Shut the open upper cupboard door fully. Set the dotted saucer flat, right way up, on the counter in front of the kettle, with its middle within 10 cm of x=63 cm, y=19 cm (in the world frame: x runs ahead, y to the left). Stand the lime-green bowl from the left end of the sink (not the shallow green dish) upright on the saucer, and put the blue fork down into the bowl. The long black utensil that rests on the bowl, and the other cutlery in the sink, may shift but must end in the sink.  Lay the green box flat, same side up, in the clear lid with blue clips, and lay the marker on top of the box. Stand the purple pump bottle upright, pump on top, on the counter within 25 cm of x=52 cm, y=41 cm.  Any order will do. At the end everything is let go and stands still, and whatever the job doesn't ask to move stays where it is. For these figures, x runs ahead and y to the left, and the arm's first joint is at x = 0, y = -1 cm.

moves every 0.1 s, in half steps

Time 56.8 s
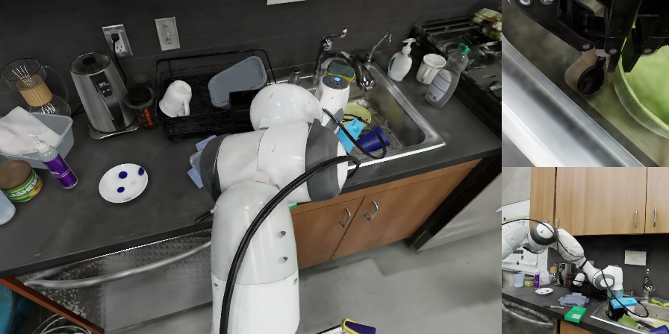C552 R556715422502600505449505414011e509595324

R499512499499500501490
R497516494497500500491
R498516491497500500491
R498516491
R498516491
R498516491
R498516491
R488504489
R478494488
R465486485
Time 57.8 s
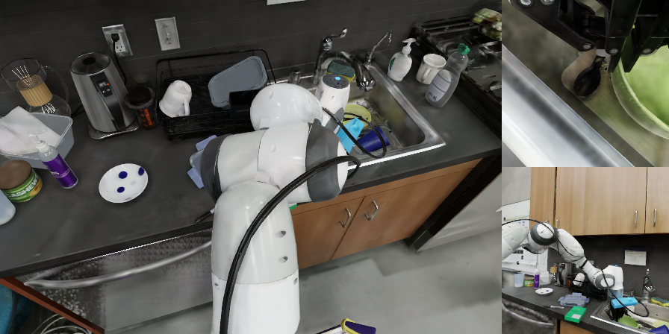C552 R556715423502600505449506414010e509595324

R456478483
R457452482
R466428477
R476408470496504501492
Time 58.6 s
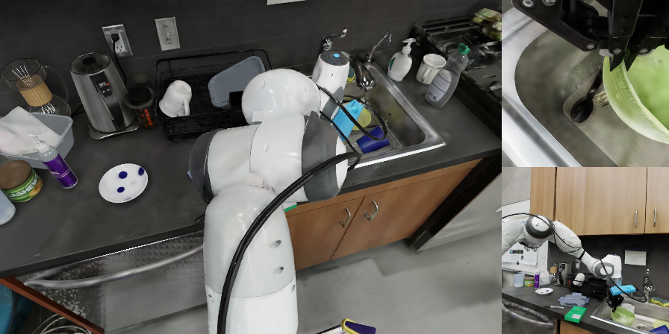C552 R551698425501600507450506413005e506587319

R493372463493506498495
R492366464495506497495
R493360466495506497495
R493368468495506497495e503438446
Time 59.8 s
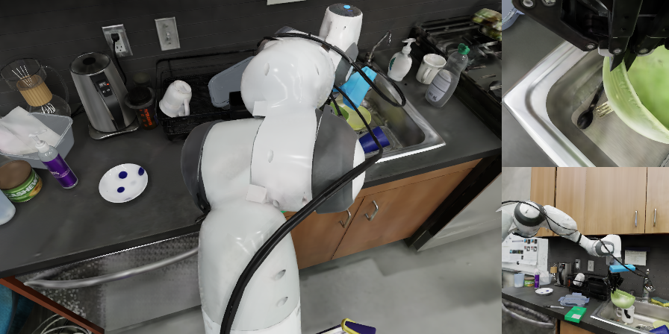C552 R551670422501600505449505414005e507576310

R497484484
R495488488
R495496491
R495504494
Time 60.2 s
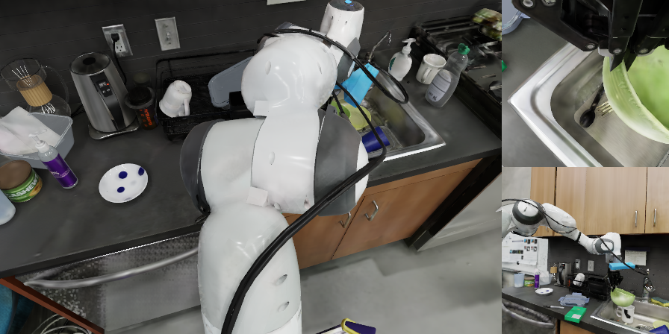C552 R551667421502600504448504414005e507575309

R496506496
R497506497
hold
hold
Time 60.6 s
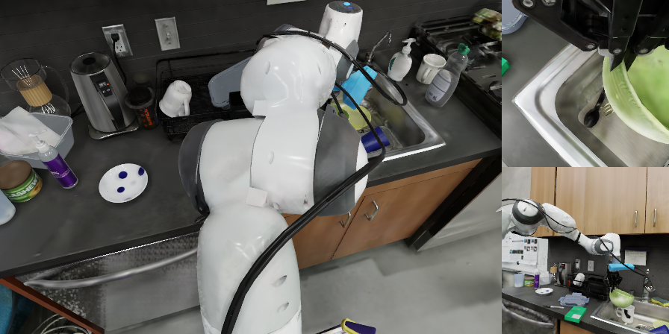C552 R550668420501600503448503414005e507575309

R503498503
R504498504
R504500504
R503500503
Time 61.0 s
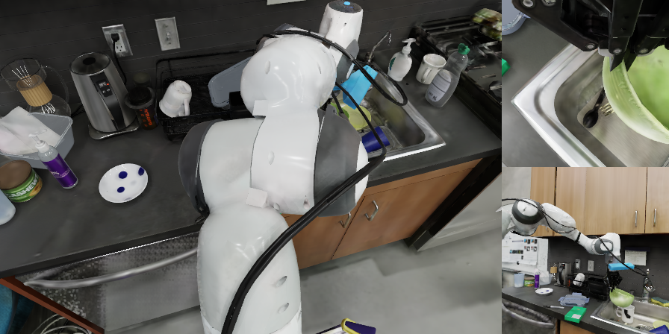C552 R550668420501600504448504414005e507574308

hold
hold
hold
hold
R478494482
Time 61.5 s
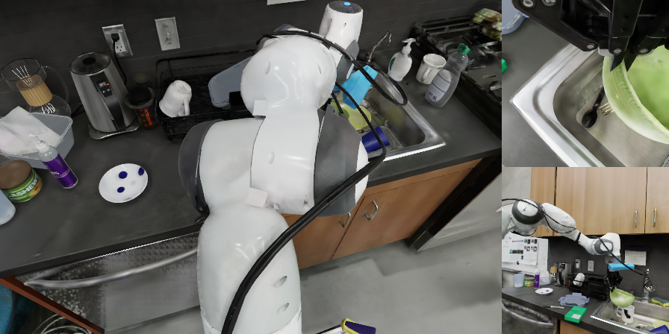C552 R550668420501600504449504414005e506574308

R457488461500496500495
R447486453
R434480444501494501495
R430478437501494501495
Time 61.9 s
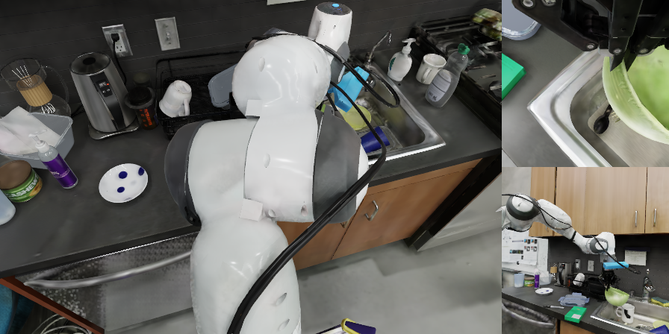C552 R544667416502600504451505413005e504570304

R424480431501492501495
R442484442501494501495
R439486444504492502495
R436486444504490502495
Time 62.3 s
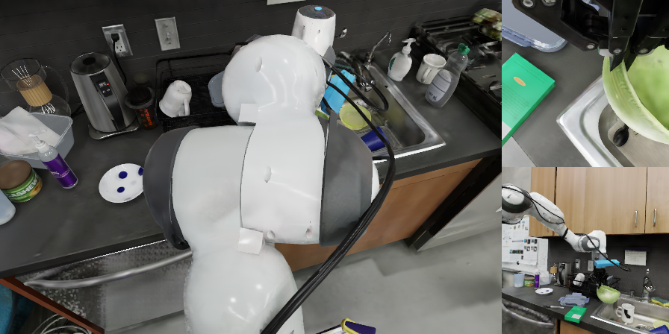C552 R533665408502600505456505410005e503563294

R428486441504488502495
R440488452503490503495
R437488454504488502495
R433488455505484503495
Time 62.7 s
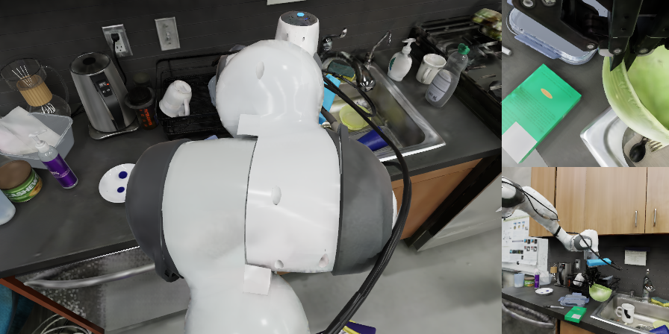C552 R523664401501600506463506407005e503559285

R423490453505482503495
R437490463504486502495
R433490464504482502495
R430492464505480503495
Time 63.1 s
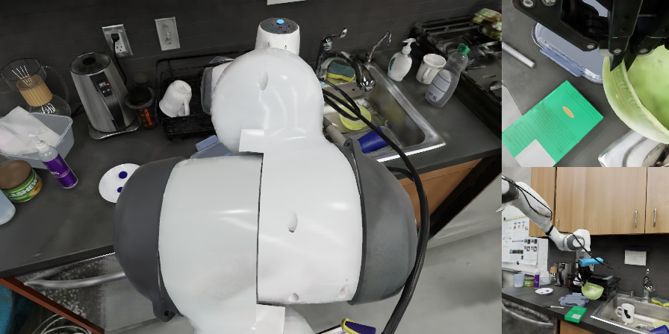C552 R512663396500600508472508404005e504556279

R421494463505476503495
R438494470505480503495
R436494471507476502495
R433494474507472502495
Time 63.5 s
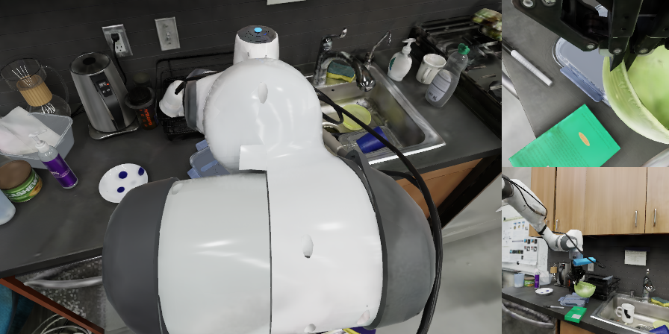C552 R500663391498599510482510402005e504554273

R424496472507466502495
R440496478504474502495
R439498480504472502495
R434500481507468502495
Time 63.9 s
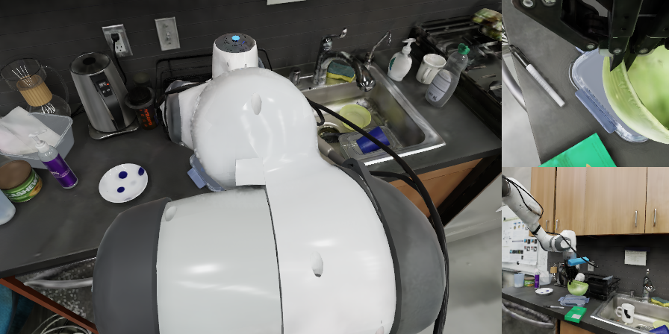C552 R489664387496599512496512401005e504553270

R430500482507466502495
R420502483507462502495
R415504483508460503495
R424504487508464503495
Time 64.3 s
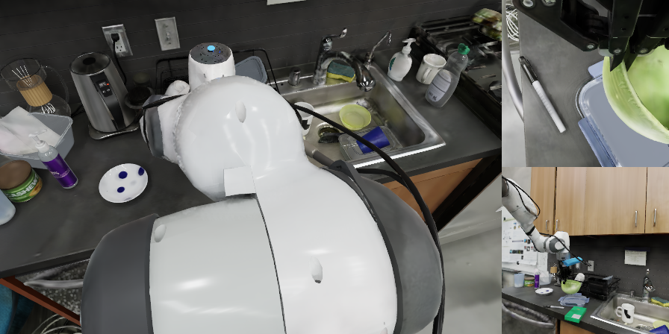C552 R477665384493599515514516402005e503553268

R421506487507462505495
R420506489507460505495
R428504492505464506495
R421506493505464506495
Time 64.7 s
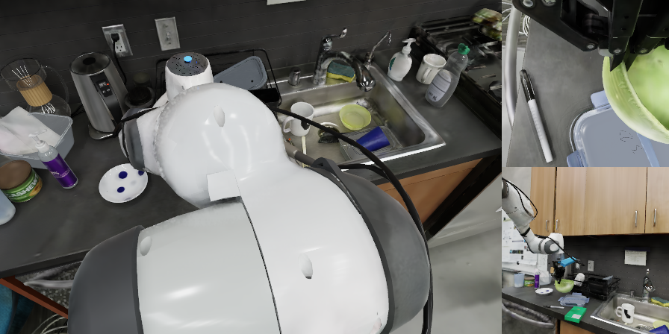C552 R465667381490598517533519407005e502553268

R417508494505462506495
R425508497504466504495
R421512499504464504495
R416516500505462503495
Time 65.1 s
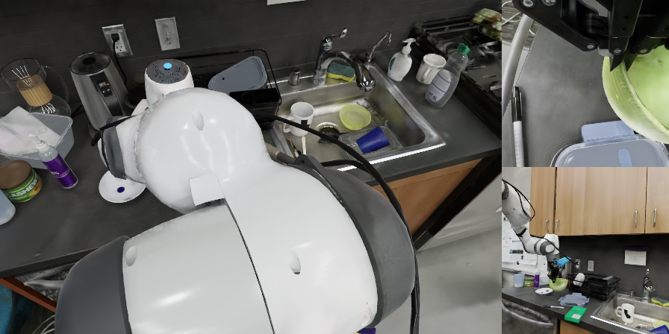C552 R453667378486597517549522416005e500553268

R423518504504466504495
R419520506504464504495
R415520507505462503495
R423516510505466503495
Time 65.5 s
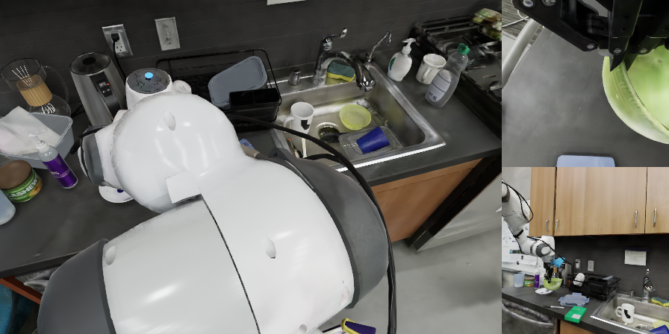C552 R441670375482597517564525427005e497554269

R416516511505464503495
R409516512504462504495
R417514515504466504495
R421524517504470504495
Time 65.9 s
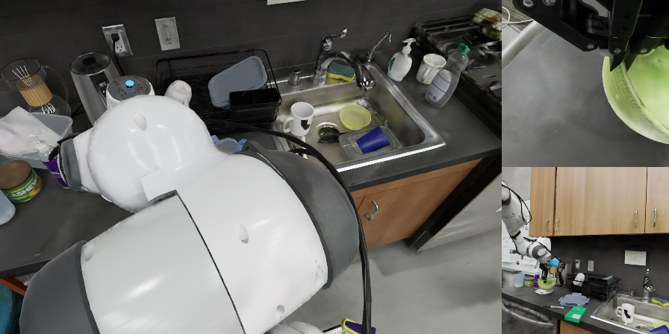C552 R430671373478596517576528441005e494555271

R431532519503474503495
R441538521503476503495
R455530525500484503495
R469532525500490503495
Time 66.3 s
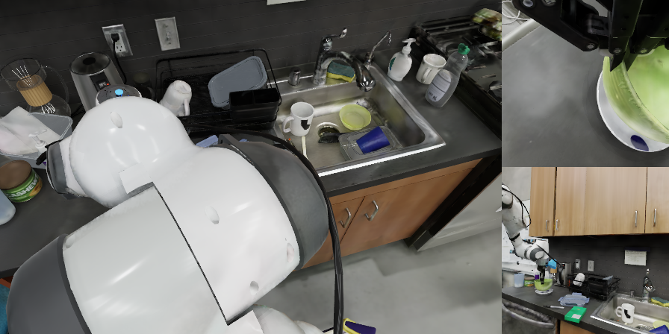C552 R423676372476596516582529450005e490556274

R479530527
R486530526
R487530525
R487526525
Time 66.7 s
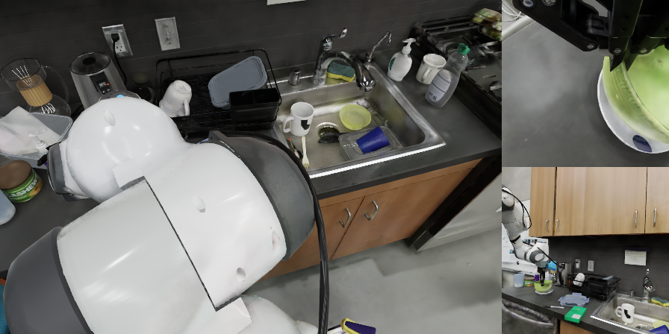C552 R423679372476596516582529451005e488557276

R486524523
R488524522
R488524522
R489524521
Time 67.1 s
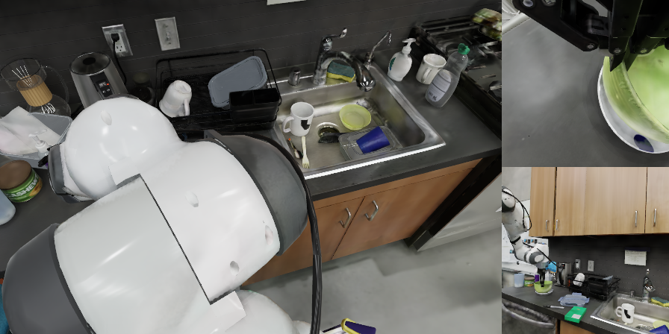C552 R422681373476596516582529451005e487558277

R492522521
R493522519
R493522519
R493522519
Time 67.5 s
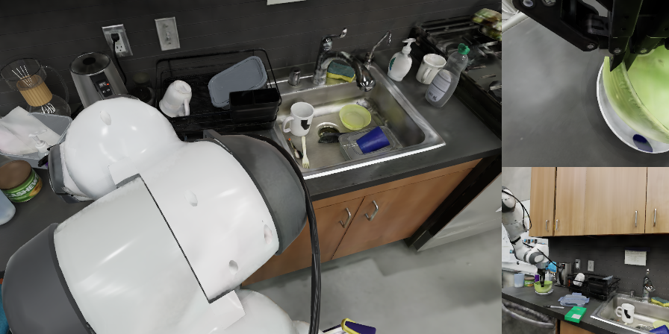C552 R422681373475595517582530451005e487558277

R493522519
R495520518
R496520514
R498520507
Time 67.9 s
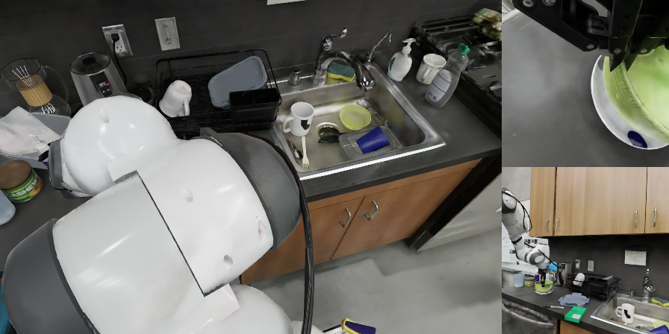C552 R421681374474595517582531451006e486558278

R500518506
R501518501
R503518500
R503518497
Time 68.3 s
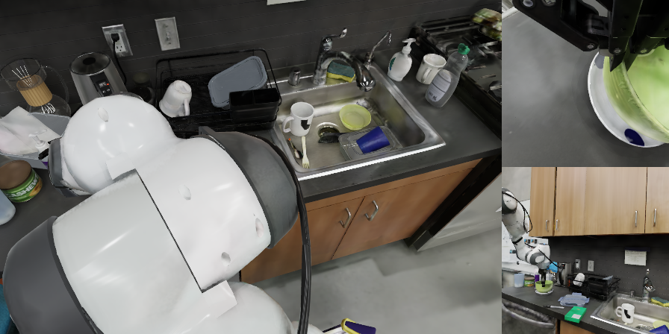C552 R421681376474595517582531451005e485559279

R503518497
R504518496
R504518496
R504518496
R504518496
R504518496
R504510496496500498521
R504502496496500498521
R504502496496500498520
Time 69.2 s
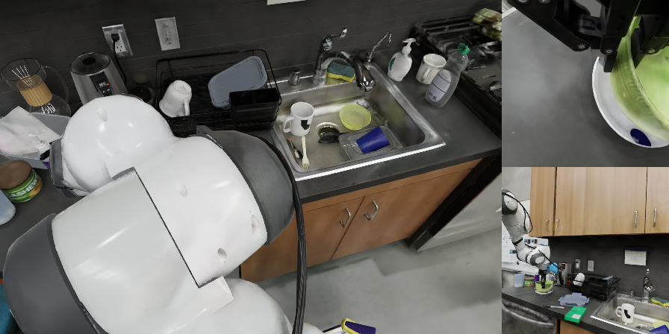C552 R421684375475596515582529451021e485559280

R501488499499500499510
R506442497
R515404492
R537374499501504499508
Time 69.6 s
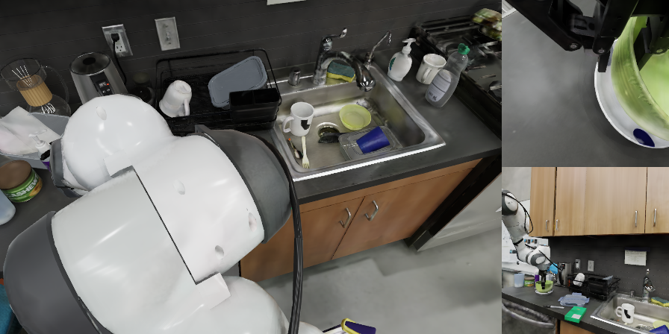C552 R421683375476596515583528452028e485559280

R559352506499510496508
R581380521499516493505
R590418532498522489500
R592458536498522486500
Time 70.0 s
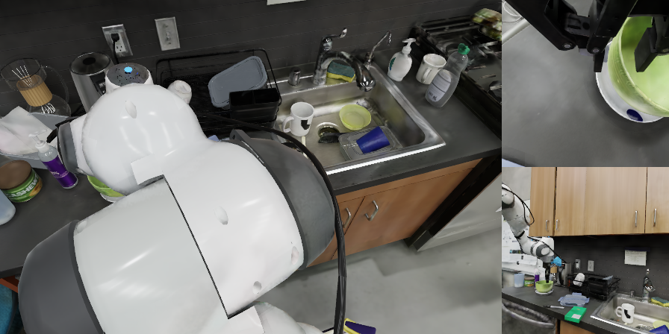C552 R431670380480597515581525447035e491556275

R588484541497524484500
R584494546497524484500
R578498551497524484500
R579500555498524483500
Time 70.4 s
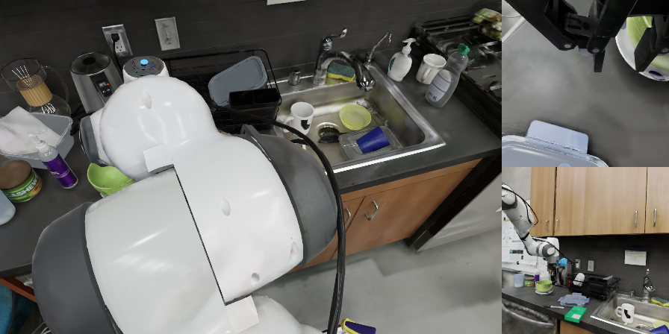C552 R444673386488598514577518439034e491557278

R579500558498524483500
R578498557498522483500
R578498559498522483500
R579498561500524482500
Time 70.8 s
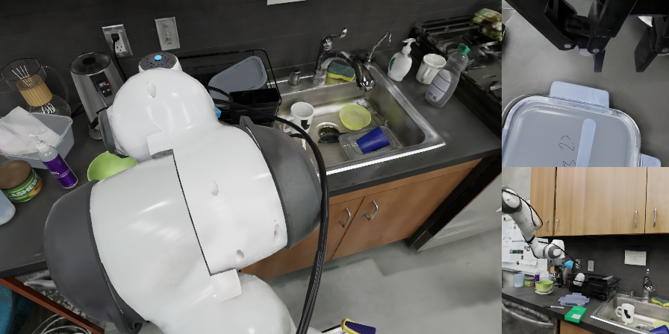C552 R455677393497599513572511432034e489560284

R578498559501524483500
R576498558501524483500
R569496553499522484500
R560492548499518484500
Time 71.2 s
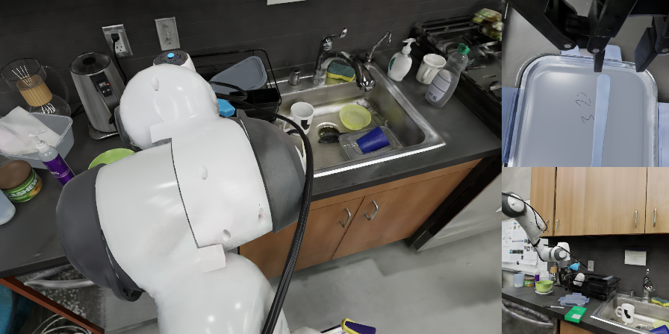C552 R466682401505599511567505425034e487563290

R549486542499516487500
R539480535502514490500
R532476530502514490500
R530474524503512492500
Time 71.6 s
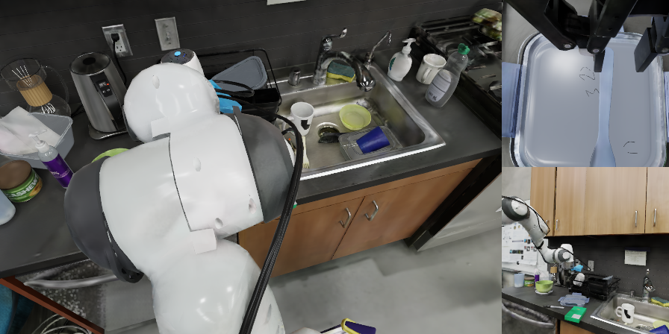C552 R471684405509599510563502423034e486566294

R527472521503510492500
R525472518503510492500
R525470518502510493500
R523470517502510493500
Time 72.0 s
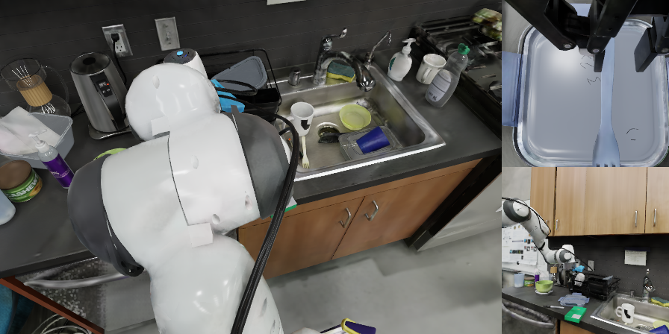C552 R474686407511599509562500421034e485568296

R523470517502510493500
R519468515503508495500
R514466512503508495500
R511464509504508496500
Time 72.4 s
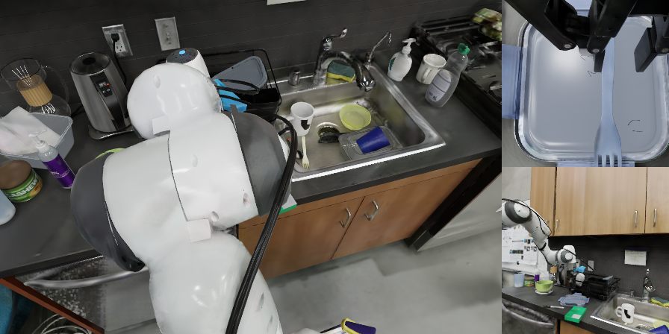C552 R475686408512599508561499420034e485569297

R508464506504506496500
R508464506504506496500
R508464506504506496500
R507466502503506497500
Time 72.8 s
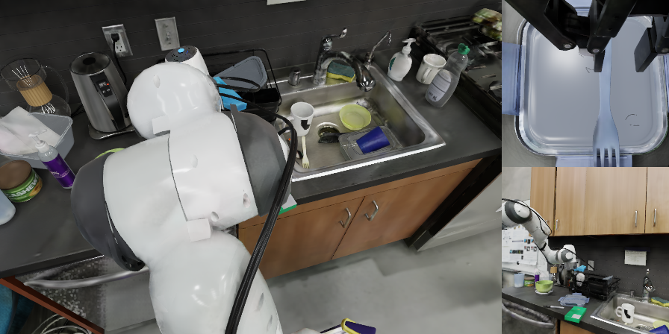C552 R476685409514599509559499419034e485569297

R503472497
R499480493
R498490491
R498498491
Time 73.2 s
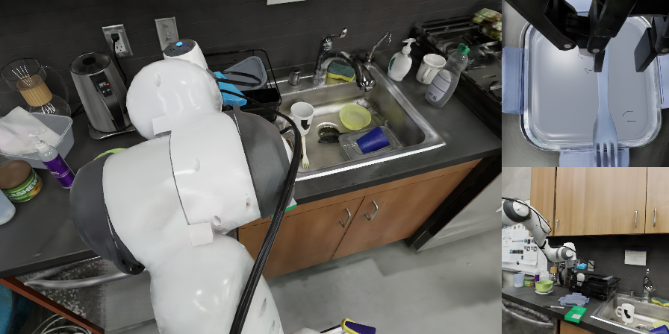C552 R476681410514598510558500418034e485568296

R499504493
R502506493
R503506495
R502504496
